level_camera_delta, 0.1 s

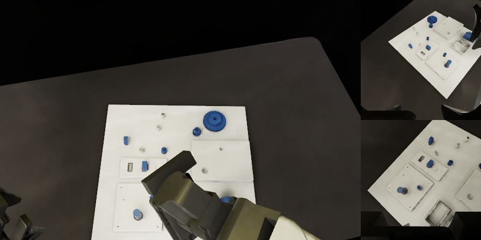R 15 639 103, -40 84 36, 77 9 63, 38. L -264 575 95, 51 69 52, 71 0 -70, 74. Camera 744, 2 89 46, 100 -3 0

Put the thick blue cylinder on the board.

R543503509495530491501 L500500500500500500500
